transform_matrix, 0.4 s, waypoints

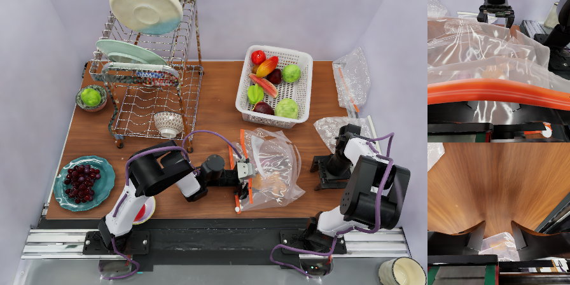R 207 -354 21, -1 -4 -100, -100 -3 1, 64. L 195 -146 25, 6 -98 -18, -100 -6 1, 60. Camera -171 13 954, 49 -1 -87, 0 -100 1
right matrix: 0.031 -0.999 -0.007 0.207 -0.999 -0.031 -0.044 -0.354 0.043 0.009 -0.999 0.021; gripper: 0.064
left matrix: 0.017 -0.998 0.063 0.195 -0.175 -0.065 -0.982 -0.146 0.984 0.006 -0.176 0.025; gripper: 0.060

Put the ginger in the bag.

right matrix: 0.032 -0.999 -0.016 0.208 -0.999 -0.031 -0.030 -0.352 0.029 0.017 -0.999 0.021
left matrix: 0.017 -0.998 0.063 0.194 -0.175 -0.065 -0.982 -0.146 0.984 0.005 -0.175 0.024; gripper: 0.074
